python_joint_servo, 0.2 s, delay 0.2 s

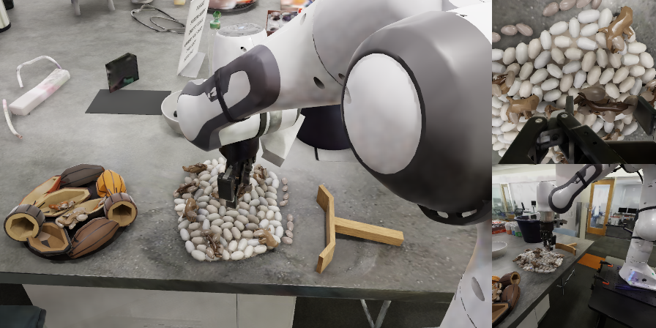R joints 0 8 23 -126 -4 134 -45, 506 206 103, 0 0 -100, -93 36 0, 66. Camera -124 199 717, 76 -1 -65, 0 -100 1
arm.servo_j([-0.005, 0.132, 0.395, -2.204, -0.067, 2.337, -0.791])
arm.gripper.move(0.066)

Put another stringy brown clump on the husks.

arm.servo_j([0.025, 0.167, 0.420, -2.139, -0.091, 2.311, -0.720])
